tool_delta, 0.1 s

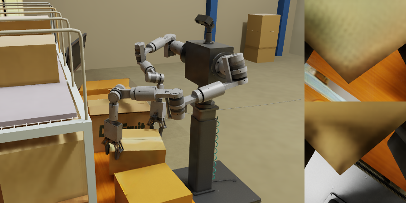R 21 817 1648, -9 96 -26, -83 7 56, 50. L -213 812 1397, -8 99 12, 82 14 -55, 52. Camera 992, 0 34 94, 100 0 0

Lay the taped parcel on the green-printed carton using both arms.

R507501482500500499495 L504498483500500499495
